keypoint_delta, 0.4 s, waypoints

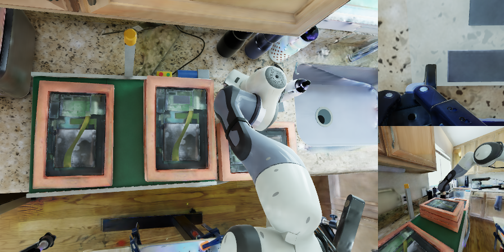R 380 924 217, -2 100 -1, 14 -1 -99, 69. Camera 934, 24 96 13, 97 -24 0

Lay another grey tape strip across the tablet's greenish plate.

R503500506504499496504500505
